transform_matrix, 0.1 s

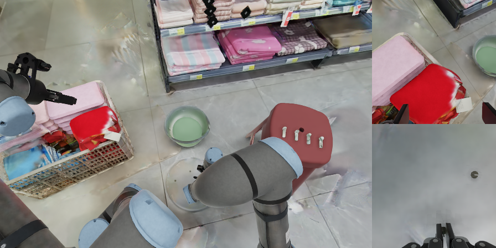R 421 -68 36, 0 0 -100, 2 100 0, 8. L 374 491 603, 48 0 -88, 0 -100 0, 87. Camera 87 -38 1171, 47 14 -87, 28 -96 0
right matrix: -1.000 0.021 0.002 0.421 0.021 1.000 0.001 -0.068 -0.002 0.001 -1.000 0.036; gripper: 0.008
left matrix: 0.878 0.003 0.478 0.374 0.004 -1.000 -0.002 0.491 0.478 0.004 -0.878 0.603; gripper: 0.087

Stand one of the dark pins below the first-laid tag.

right matrix: -1.000 0.022 0.003 0.419 0.022 1.000 0.002 -0.081 -0.003 0.002 -1.000 0.056; gripper: 0.000
left matrix: 0.878 0.003 0.479 0.374 0.004 -1.000 -0.002 0.497 0.479 0.004 -0.878 0.604
